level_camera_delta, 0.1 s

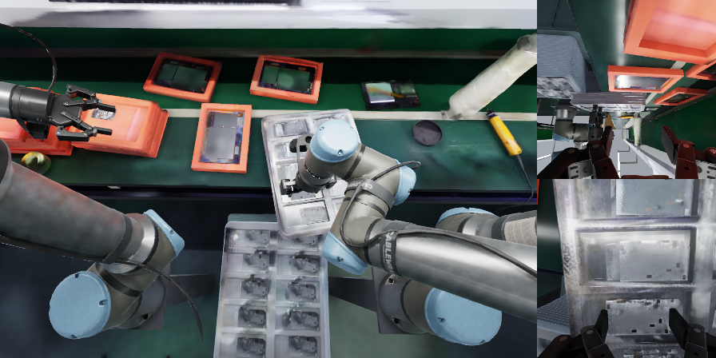R 96 705 216, -6 100 2, 99 6 16, 73. L -399 554 358, 87 49 6, -7 -1 100, 63. Camera 751, 0 94 34, 100 0 0

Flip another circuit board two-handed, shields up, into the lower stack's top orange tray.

R501494500500500500493 L500500500500500500499
